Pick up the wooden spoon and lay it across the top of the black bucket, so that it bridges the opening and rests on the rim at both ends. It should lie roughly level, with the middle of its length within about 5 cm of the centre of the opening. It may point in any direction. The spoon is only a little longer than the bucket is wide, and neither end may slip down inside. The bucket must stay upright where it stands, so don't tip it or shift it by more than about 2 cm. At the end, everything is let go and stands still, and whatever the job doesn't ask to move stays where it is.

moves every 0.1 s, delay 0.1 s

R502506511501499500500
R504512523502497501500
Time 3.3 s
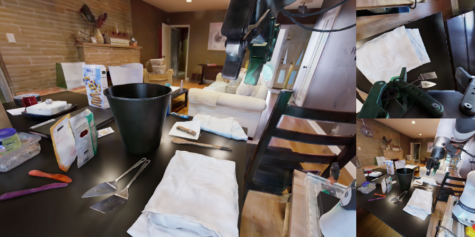C524 R524516311484598485434479428089e647449278

R508523543504495501500
R512533560505493502500
R515539569506492502500
R516541572506491502500
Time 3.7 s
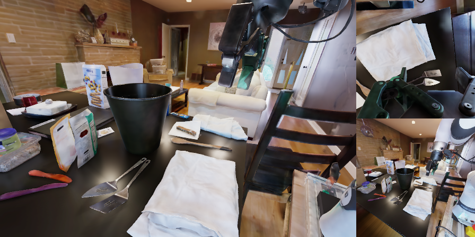C524 R526521322483598488437480425089e645447279

R517541572507491501500
R516541571507490501500
R516541570507490501500
R516542570507490501500
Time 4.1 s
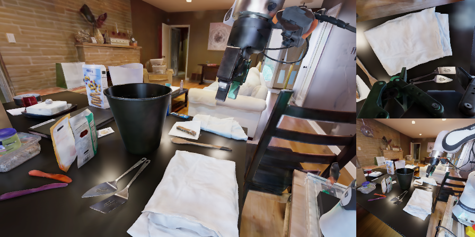C524 R530533343482598492445483418089e639443283

R516543570508489501500
R516543570508489501500
R516544570507490501500
R516544570507490500500
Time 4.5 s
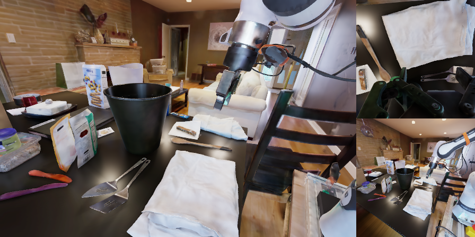C524 R534545362480598497453488413089e630438290

R516545570506491500500
R516544571505492499500
R514545572505493499500
R511545572504494499500
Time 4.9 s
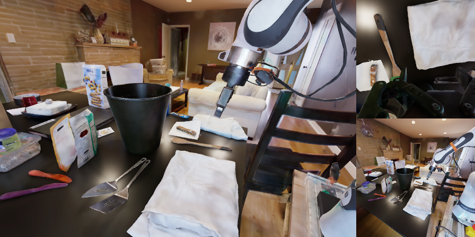C524 R539557381478598501460492409089e618434302

R509547571504494499500
R508548571504493499500
R508545566505493499500
R507542562505494499500
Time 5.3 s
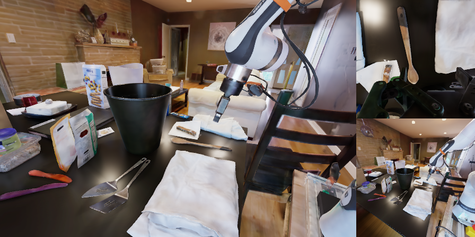C524 R543570400476597503465494407089e601435317

R505534550505495499500
R504527541504495499500
R504518531503496499500
R503512523502497500500
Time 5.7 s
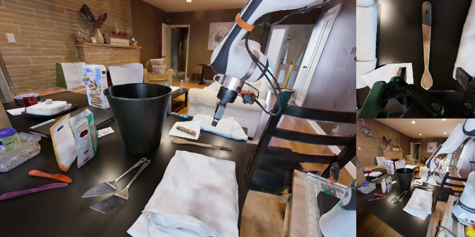C524 R545580413477597505469498405089e586439327

R501506515
R500502510
R500500506
R500499504
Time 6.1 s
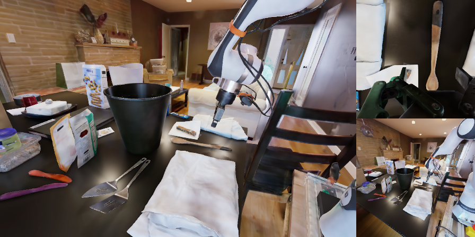C524 R546583416478597506471499404089e582442330

R500499503
R500499503
R500499503
hold
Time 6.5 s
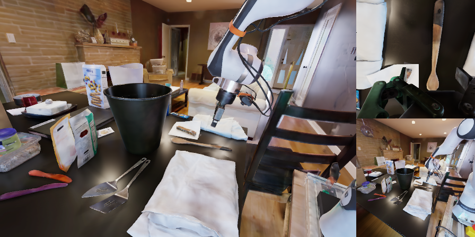C524 R546583417477597506471499404089e582442330

hold
hold
hold
hold
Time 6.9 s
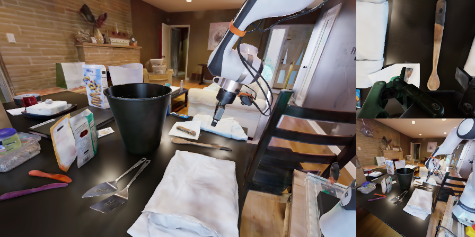C524 R546583418477597507471500404089e582442331

hold
hold
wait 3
R498506497500500500492
R495513495500500500492
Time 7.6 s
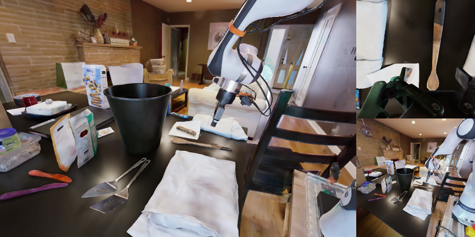C524 R545583417477597506471499404088e582442331

R490525490500498500478
R487535488501498499484
R486542489502497498468
R487542493503497497479
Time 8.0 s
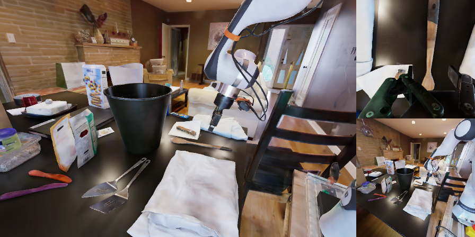C524 R542589413474597504473496404066e578444333

R492534498503498497482
R494528502503499498490
R496523505503500498500
R497520506503500499500
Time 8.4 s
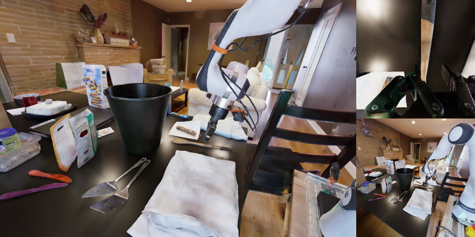C524 R537599410475597503475496403047e572449337

R498516506503500498500
R499514506503500498500
R500512506504500498500
R500511506504501498500
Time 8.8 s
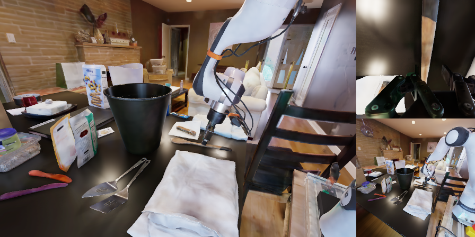C524 R536604410475597502475496403047e569452340

R501510506503501498500
R501509505503500498500
R501509506503500498500
R502507505503500498500
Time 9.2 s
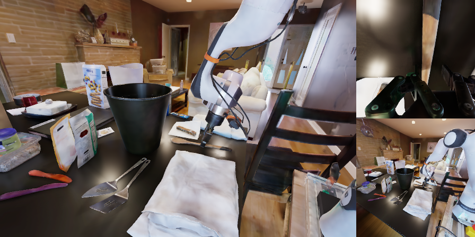C524 R535607410475597503475496403047e568454342

R503506505503501498500
R504504505503501498500
R504502504503500498500
R504501504503500498500
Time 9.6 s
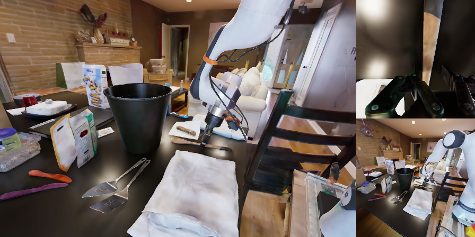C524 R534608411475597503475496403047e567455343

R504500504503500498500
R504500502
R503501501
R503501499
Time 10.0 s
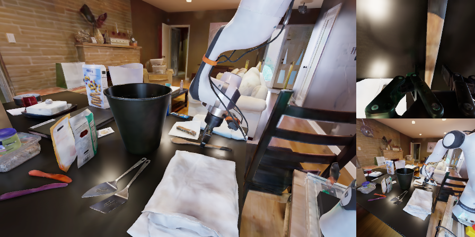C524 R535608412476597505475499403047e566455343

R502500499
R502500498
R501499498
R501499498
R501499498
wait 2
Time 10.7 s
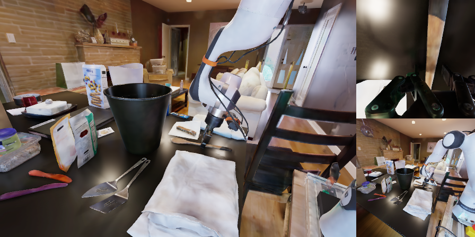C524 R535609412477597505475499403047e566456343

hold
hold
R499498500
R499498500
R499498500
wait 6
R501500499500500500460
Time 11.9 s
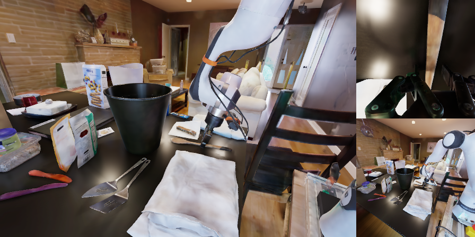C524 R535608412477597505475499403047e566455343

R501500499500500500460
R501500499500500500460
R501500499500500500468
R500500499500500500478
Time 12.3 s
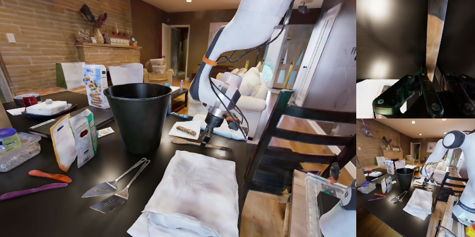C524 R535608412477597505475499403020e567455343

R500500500500500500484
R500500500500500500484
R500500500500500500484
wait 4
R503493500
R506487500
R510472499
R514460499
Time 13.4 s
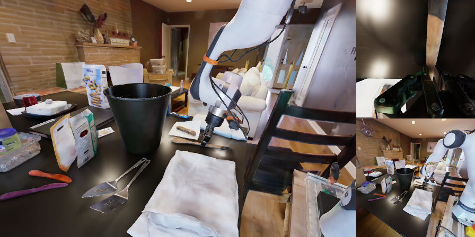C524 R536607412477597506476500403017e568454342

R516442498
R515429495
R513420492497502502490
R511416490497502502490
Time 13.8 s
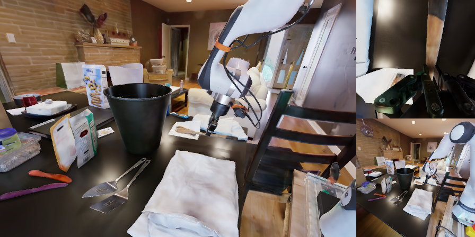C524 R541592415479597508477503403017e576446335

R510416488496502502490
R508417488496502502490
R507417489497502502490
R506417491497503502490
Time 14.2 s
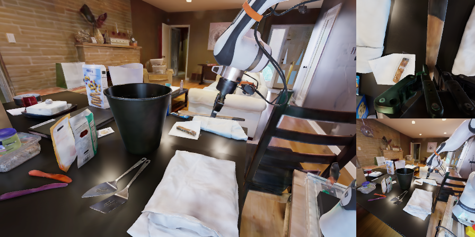C524 R544568415478597507477502403017e594437322

R504418492497503501490
R505418494497503500490
R497419498498503499490
R488421500498503498490
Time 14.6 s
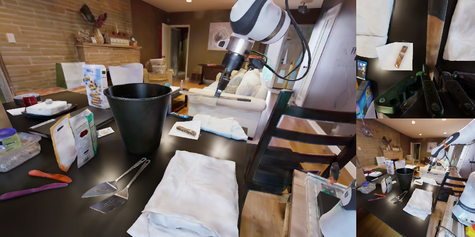C524 R544544412475597507477501403017e610434312

R468436500498503498490
R451451501498503497490
R436473502498503496490
R426490503497502496490
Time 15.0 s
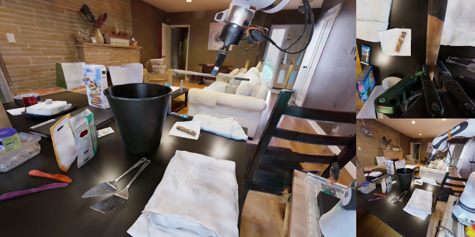C524 R535523411473596508477501403017e614434307

R420502506497502496490
R417508508496503496490
R415509509496503496490
R413509510497503497490
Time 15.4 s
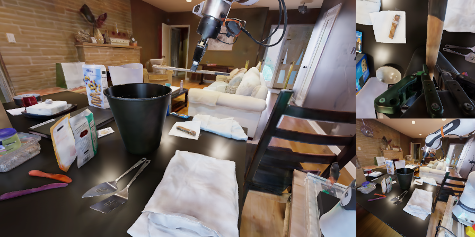C524 R513521409474596508478502403017e604434312

R419508510497503497490
R426508509497503497490
R440507508497503497490
R452507507497503497490
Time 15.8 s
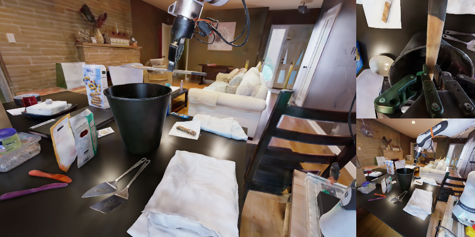C524 R492521409474596508478502403017e590436318

R465506506497503497490
R474506505496503498490
R481506503496503498490
R485506502496503498490
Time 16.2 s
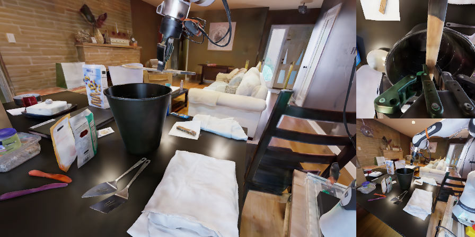C524 R483521411475596508477502403017e583438321

R488506501497503498490
R490507500497502498490
R491507500497502498490
R491507499497502497490
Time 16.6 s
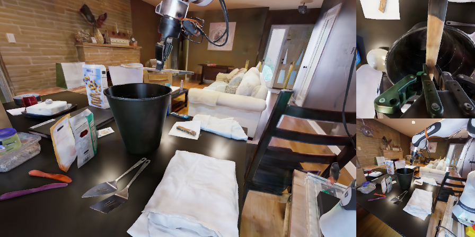C524 R482521411474596508477502403017e582439322

R491507499497502497490
R491506500497502498490
R493505502
R497503503
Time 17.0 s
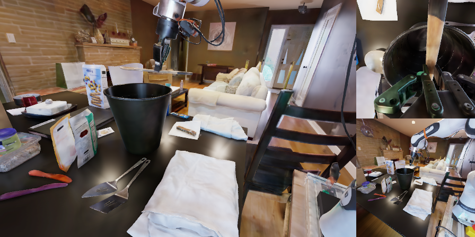C524 R480523410476597506476500403017e580440323

R500500502
R502498501
R502498499
R502498498
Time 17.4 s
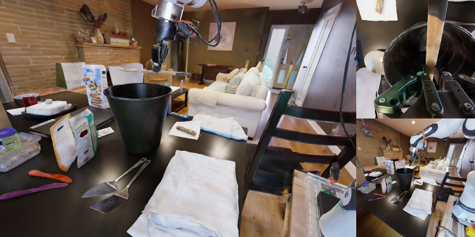C524 R480523412477597505475499403017e578441324

R502499498
R502499497
R502499498
R502499498
R502499498
R502499498
R502500498
R502500498
R502501498
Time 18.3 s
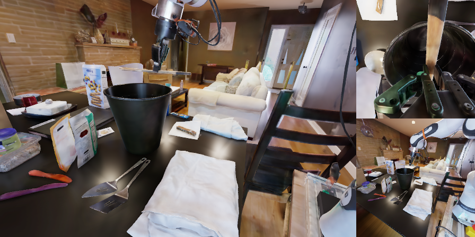C524 R480523412477597505475499403017e578441324

R502501498
R501501499
hold
hold
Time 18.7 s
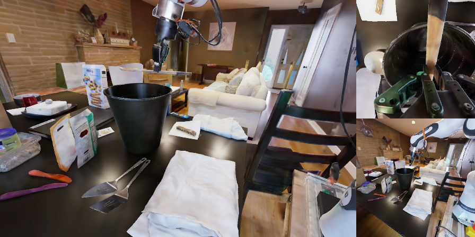C524 R480523411477597505475499403017e579440323

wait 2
R491505500
R483510499
R471518499
R464525501
R465524506
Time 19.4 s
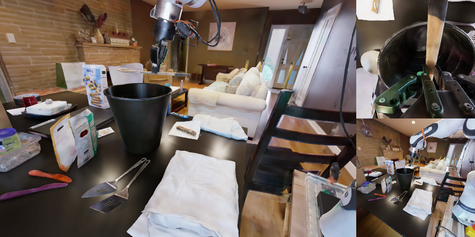C524 R478525408477597504476498403017e577441323

R466524510
R469521512
R472519512
R476516511
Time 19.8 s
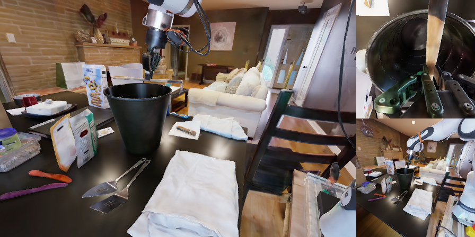C524 R471531407477597503476498403017e572444325

R479515511
R482513510
R484512510
R484512510
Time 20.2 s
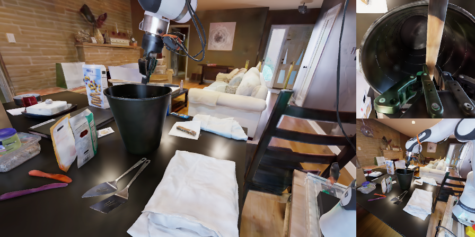C524 R468535408477597504476498403017e569445326

R485512510
R486513510
R487511509
R488509509
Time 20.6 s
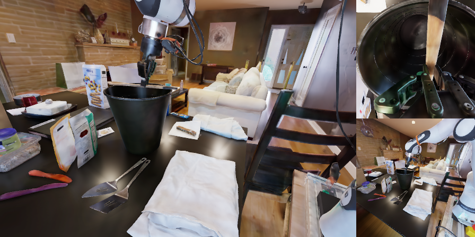C524 R467537408477597504476498403017e568446327

R489507509
R489505509
R489505509
R491504508
